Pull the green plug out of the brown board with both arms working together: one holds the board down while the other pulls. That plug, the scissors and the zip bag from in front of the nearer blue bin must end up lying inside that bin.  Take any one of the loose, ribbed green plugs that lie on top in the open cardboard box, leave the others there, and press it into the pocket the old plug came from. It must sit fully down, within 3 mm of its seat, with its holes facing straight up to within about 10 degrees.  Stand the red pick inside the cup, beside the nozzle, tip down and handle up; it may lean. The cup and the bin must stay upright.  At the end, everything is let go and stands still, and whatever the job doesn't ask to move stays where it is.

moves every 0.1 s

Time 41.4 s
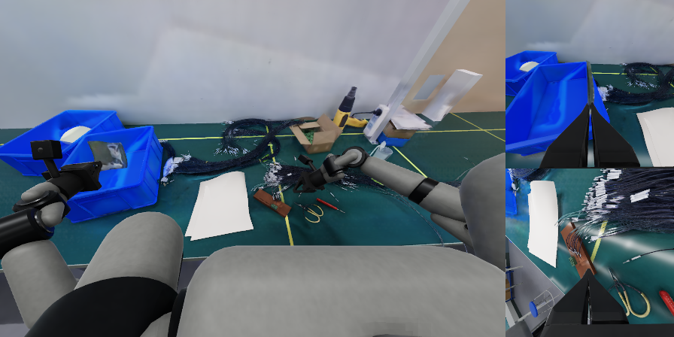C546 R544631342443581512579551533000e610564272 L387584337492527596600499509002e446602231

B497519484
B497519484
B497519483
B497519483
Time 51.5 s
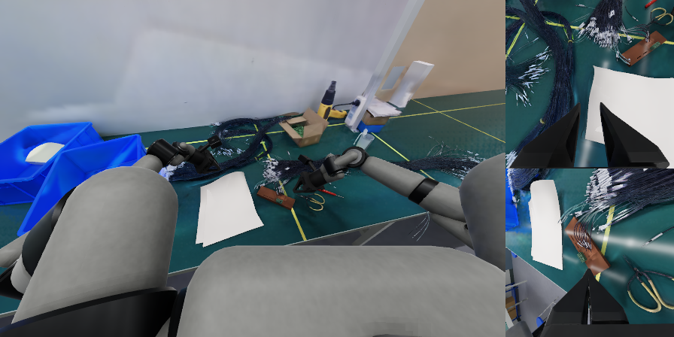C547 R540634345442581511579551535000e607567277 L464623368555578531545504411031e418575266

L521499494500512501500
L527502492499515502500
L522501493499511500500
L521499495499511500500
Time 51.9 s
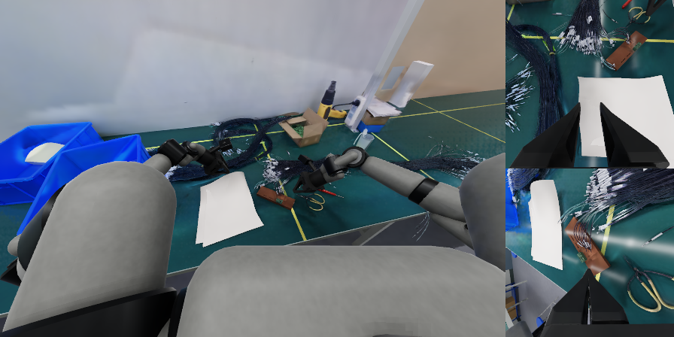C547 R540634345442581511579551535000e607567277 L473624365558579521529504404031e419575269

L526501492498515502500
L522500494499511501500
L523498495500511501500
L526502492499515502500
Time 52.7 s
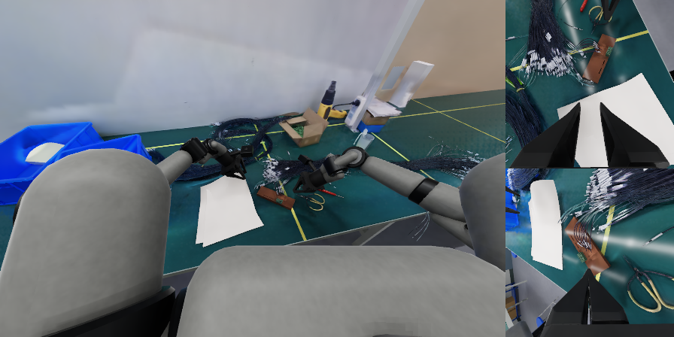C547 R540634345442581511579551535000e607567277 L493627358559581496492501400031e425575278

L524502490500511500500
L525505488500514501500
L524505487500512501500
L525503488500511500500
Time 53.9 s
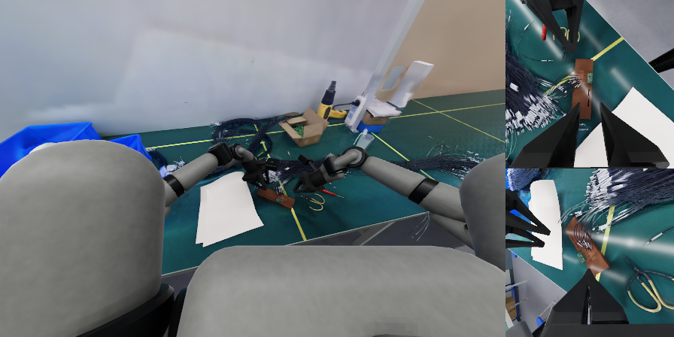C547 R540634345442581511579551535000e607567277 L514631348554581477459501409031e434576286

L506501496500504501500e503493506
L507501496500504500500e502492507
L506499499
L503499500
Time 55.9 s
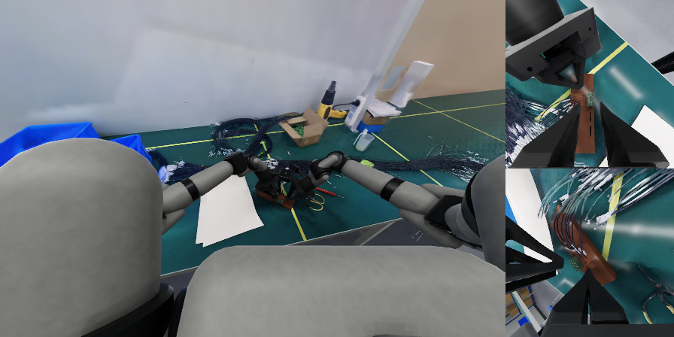C547 R534647343445584497580553526000e598573285 L526640343552581474453502412031e441579288

R499505503 L509514496
R499503503 L505512498
R500505501 L504511498
R501507499 L502510498
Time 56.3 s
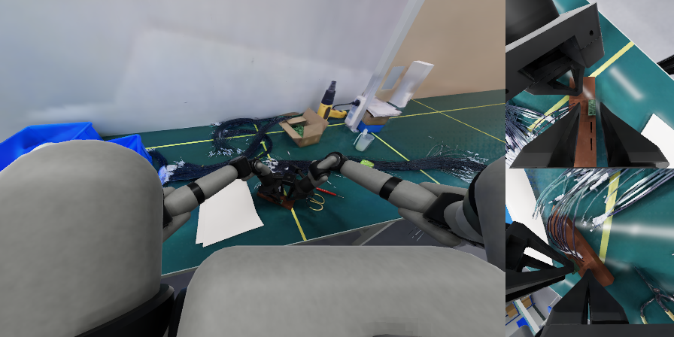C547 R535648345446584498581553527000e597572286 L529644342552581474454501411031e443581288

R502508498 L501509498
R502509497e501496500 L499507498
R503511496e501496500 L499506498
R504511496 L498505499500501501469
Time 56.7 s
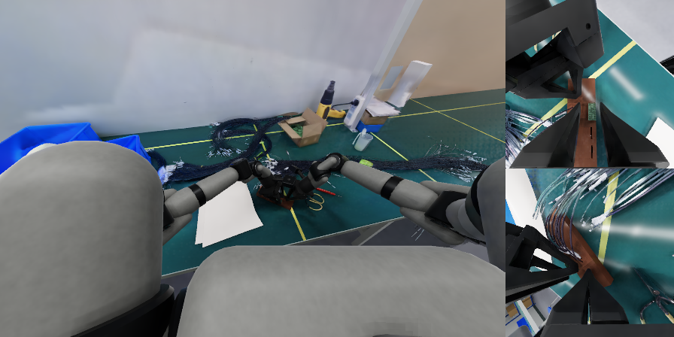C547 R534648345444583498579554527000e598571286 L529646342552581474454501411024e444582288

R505510496 L498504499500501501469
R505510495 L499502499500501501483
R505510495 L500501501501500500490
R504510495 L500501501501500500490
R504510495 L499501501501500500490
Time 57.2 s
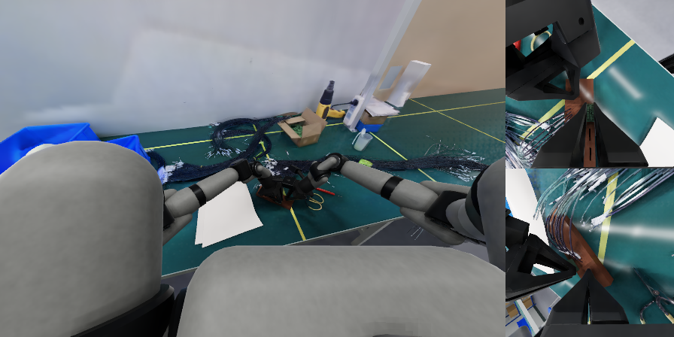C547 R534648345443582499579555528000e598571286 L529646341552581473453501412011e444582288

R505510495 L500499502
R505510495 L501498502
R504510495 L502496503
R504510495 L502494503
R504510495 L503492502
R505510495 L503492502
R505510495 L504491502
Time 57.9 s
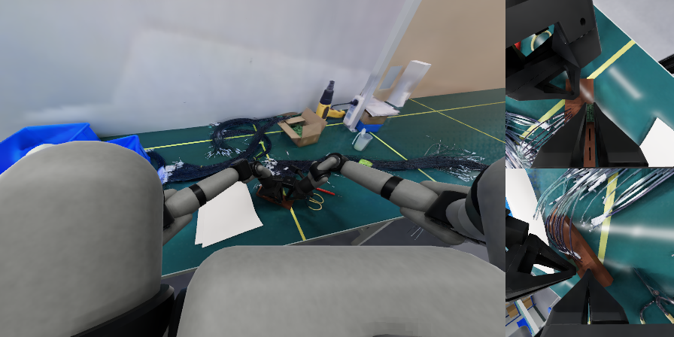C547 R534648345444583499579555528000e598571286 L529646341551581473454500411011e444582288

R504510495 L505489502
R504510495 L505487502
R505510495e500496501 L506484502
R505510495e500495501 L506480502
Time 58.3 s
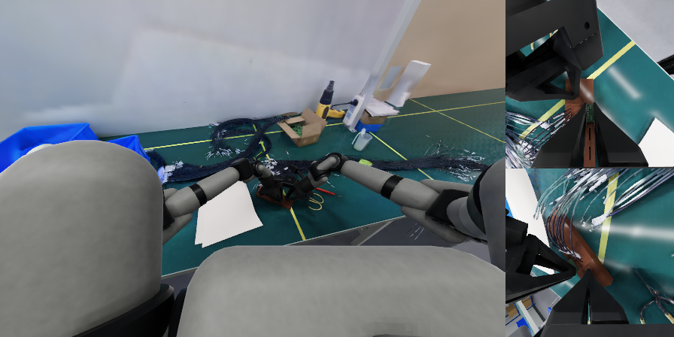C547 R534648345444583499579555528000e598570286 L528646341550582473455499411011e444582288

R504510495 L505477503
R505511494 L504469502501501498490
R508512494498501498500 L504460503501500497490
R511513495499501496500 L494457504502497496490
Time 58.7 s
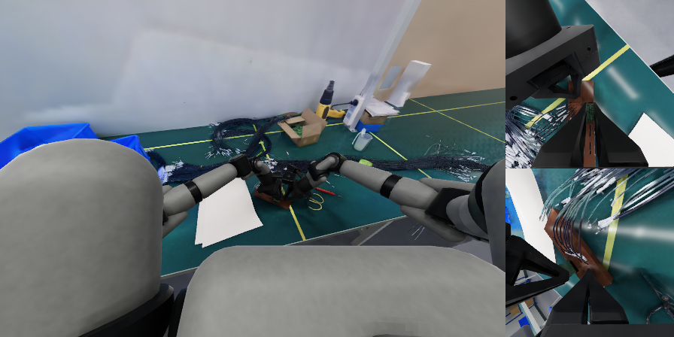C547 R532648345442581498578556528000e597569287 L528637342552582475456500410011e440579287

R512513495499501496500 L482461506502493497490
R510510496499501497500 L473488502499491502490
R510510496499501496500 L466498500498490503490
R510510496499501496500 L467492498498489500490
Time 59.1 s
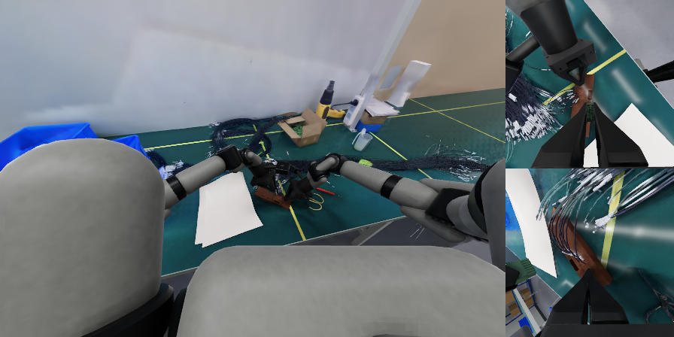C547 R533648345442581498578556528000e597570287 L519629343555581482467502406006e433575284

R510510496499501496500 L464487501499487500490
R510510496499501496500 L472496502499491501500
R510510496499501496500e501495501 L475496498499492500500
R510510496499501497500e501494501 L473493498499490500500
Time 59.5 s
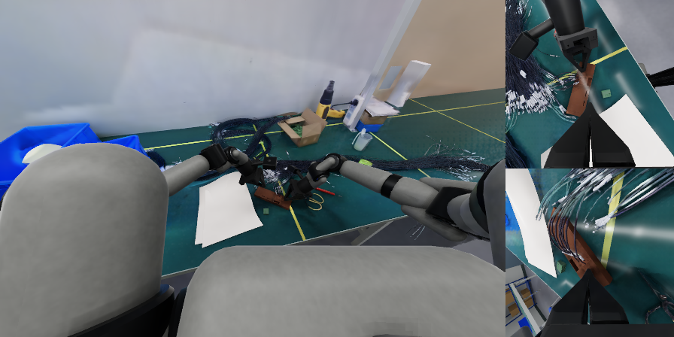C547 R533648345442582498578556528000e597569287 L509625344558581491481502402000e425572279

R500500500500500500500 L500500500500500500500
L500500500500500500500
L503495496
L492496500
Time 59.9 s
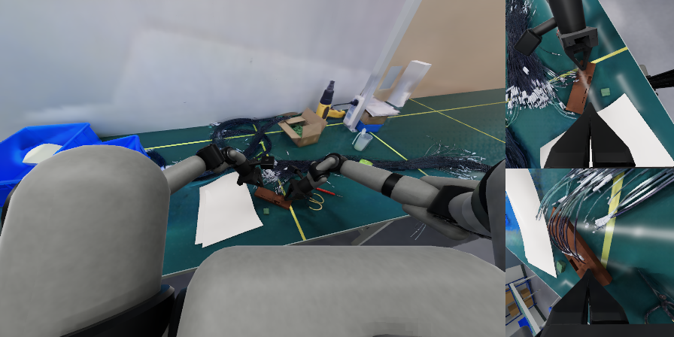C547 R533648345442582498578556528000e597568287 L508625344558581492482503402000e424571278

L495500501
L497500500
L498500500
hold
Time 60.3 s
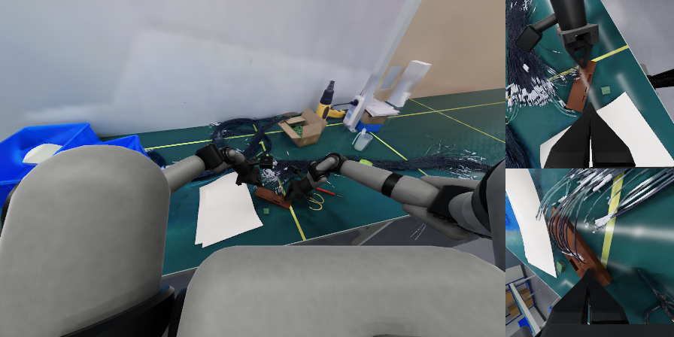C547 R533648345442582498578556528000e597568287 L507625345558581492483503402000e424571277

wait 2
R502495500501499499500 L501505495500499502540
R502489500501498498500 L503512491500497505540
R506482501503494496500 L506517487500496507535
R510476503504490494500 L508517487501496507515
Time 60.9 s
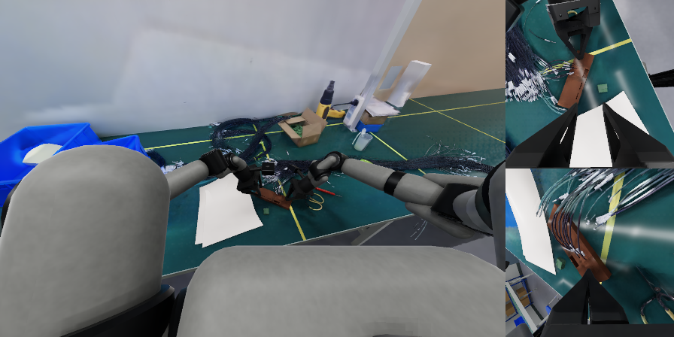C547 R535646344446584497579552532000e598565288 L507631341551586494489500401041e424572277

R517477508506486492530 L509517487502497507500
R522482510506485491530 L510517487501497508500
R526489509506485490523 L510517487501496507500
R526491510506485491506 L510516488502496507500
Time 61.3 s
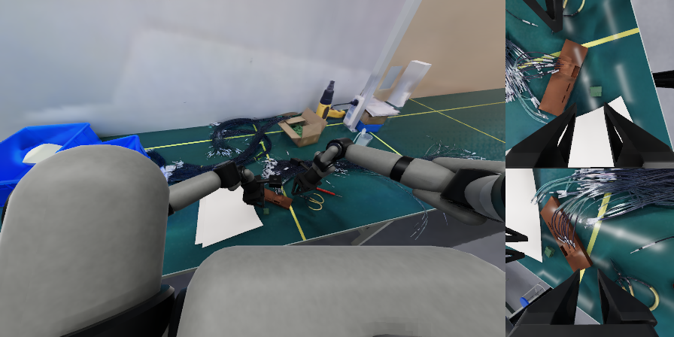C547 R544642348458591495576538552029e599558290 L509640335541591497495499400043e427575278

R528493510506485491500 L509515491502497505500
R529492512506486491500 L510515492501499504500
R530492514506486491500 L507514499
R529492514506486491500 L506515499
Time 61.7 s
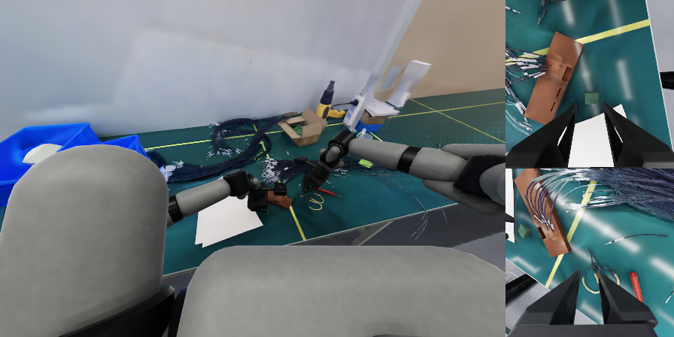C547 R556641352472596495568523570029e599551291 L511646333536593499498499400043e430578279

R528492514507486491500 L505511500
R529492514507486491500 L505510498
R530493514506486491500 L504508498
R530492514506487491500 L503506498
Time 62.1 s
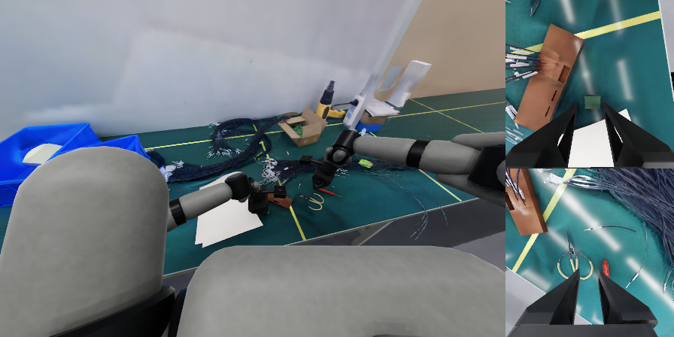C547 R568640357486599499554508584029e600545291 L512650333536593499498499400043e432580278

R526492512506488492500 L502504498
R523493511505489493500 L502503497
R513495507503494496500 L501502498501501499460
R504495503 L502501499501501499460
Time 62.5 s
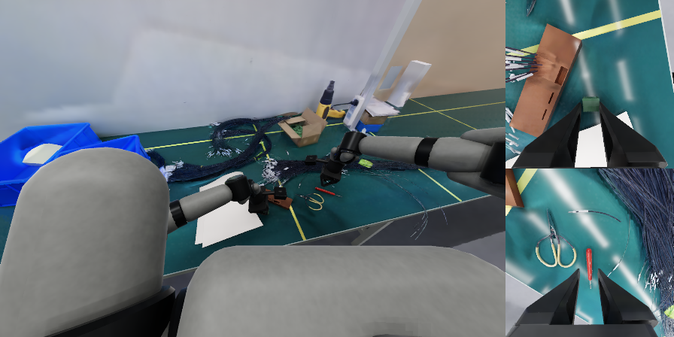C547 R576640360494600504544499590029e600542290 L512651332537593499498500400026e432580277

R498496501 L502500499501501500471
R498496501 L502499499501500500477
R498496501 L501499501501500500477
R497496502 L501499500501500500477
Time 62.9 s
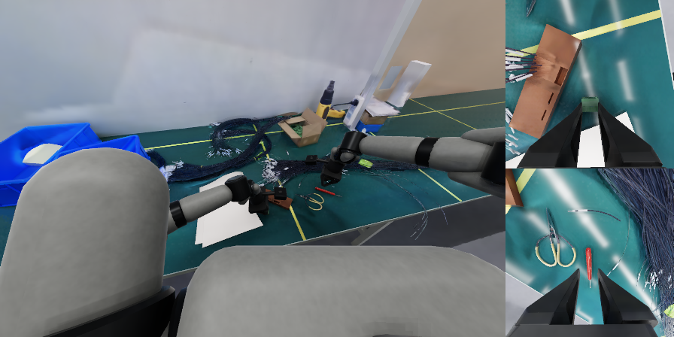C547 R577639360494600504544499590029e600541290 L512651332537593499498500400024e431580277

R497497501 L500493501
R497497501 L500487501
R498498501 L495478503
R500498501 L491472506
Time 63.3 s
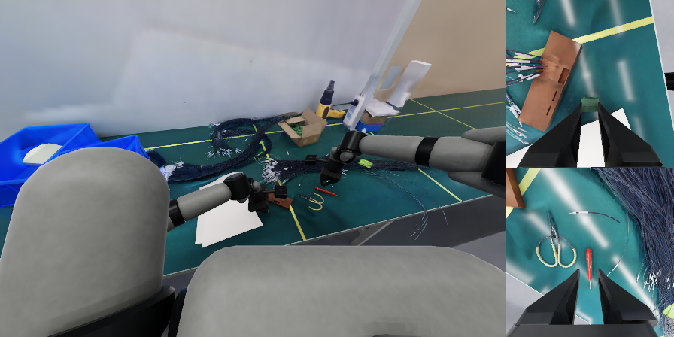C547 R576639360494600504543499590029e600541290 L512646333537593500497501400024e430578277

L485468510499500499490
L481467511499500498490
L487480506
L486483504499500496490
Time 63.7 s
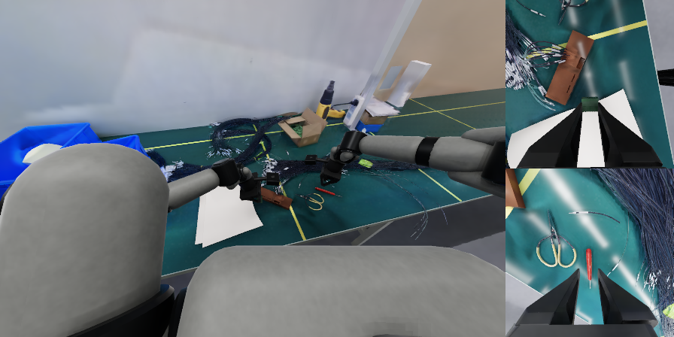C547 R576639360494600504543499590029e600541290 L505636337540592501498501400024e425572277

L481479505499499492490
L478484505499498495490
L480489501498499496490
L485487499497500493490
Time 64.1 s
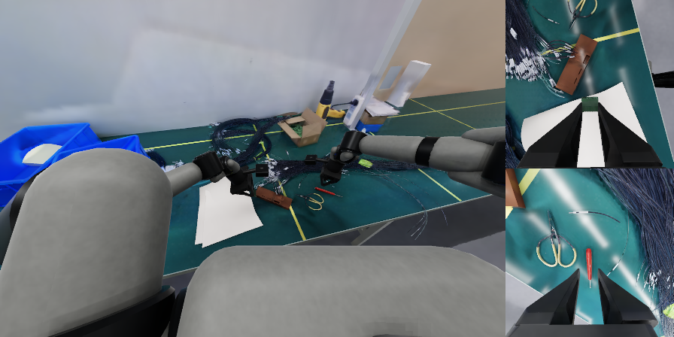C547 R576639360494600504543499590029e600541290 L498629340548588501501501400024e419568273

L482485504499499494490e486481492
L485490501499500496490e490482495
L489491502499500497490
L489492504500499497490
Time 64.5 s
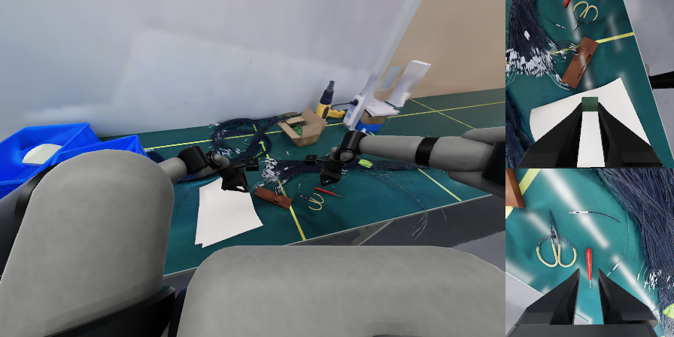C547 R576639360494600504543499590029e600541290 L493624342553585501501501400024e415563270

L492493502499499497490
L493495500
L494495500499500498490
L494494501500500497490
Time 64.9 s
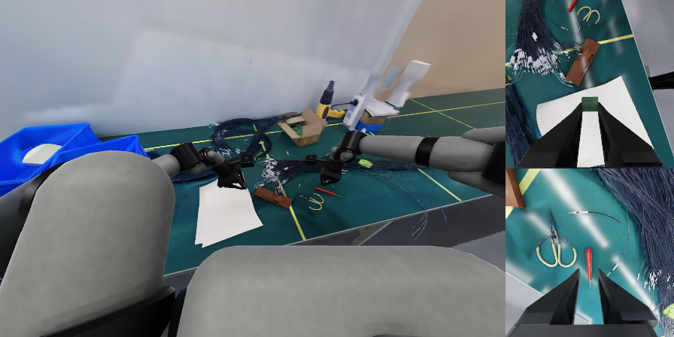C547 R576639360494600504543499590029e600541290 L490622343555583502501502400024e414561269

L494495501
L495497500e497489500
L497497500e498490501
L498497501
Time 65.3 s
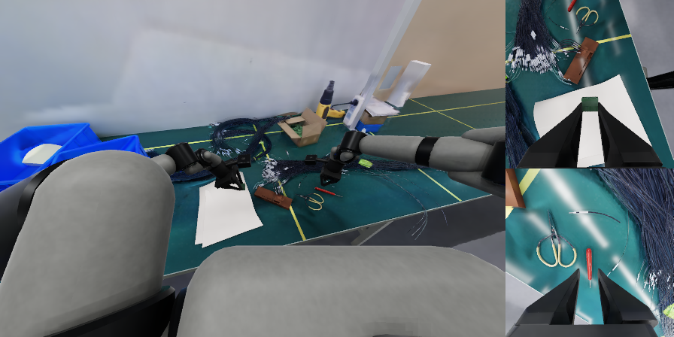C547 R576639360494600504543499590029e600541290 L489622342556583501502500400024e413559269

L500496502
L500497501
L500497501
L500497501
L500497501
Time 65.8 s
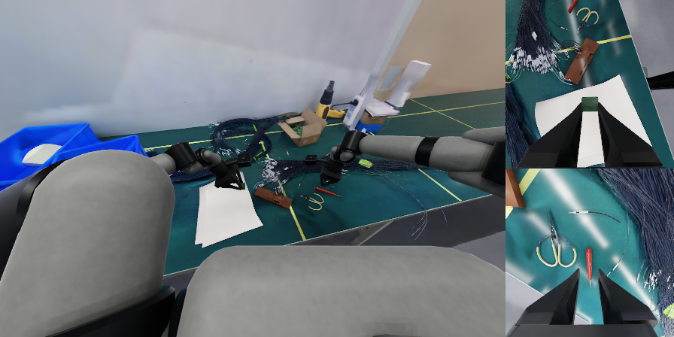C547 R576639360494600504543499590029e600541290 L489622342557582501502500400024e413559269

L500498501
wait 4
L490498507500493500490
L479497514500487500490
L469499518500483502490
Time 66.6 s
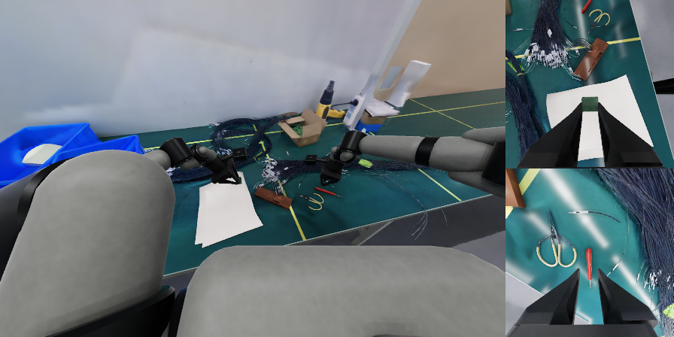C547 R576639360494600504543499590029e600541290 L484619348556582509513502401024e412557268

L468501518500482502490
L479502510499488502490
L479502511499488502490
L474500516500484501490
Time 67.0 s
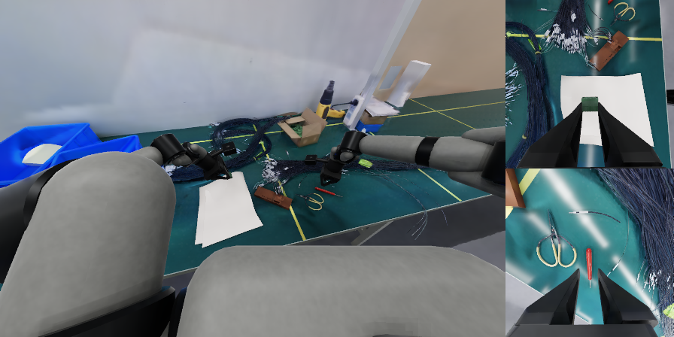C547 R576639360494600504543499590029e600541290 L474619354552583521533503406024e411556267

L478500513501488502490
L479501510499488502490
L475501514499484501490
L478500513500488501490
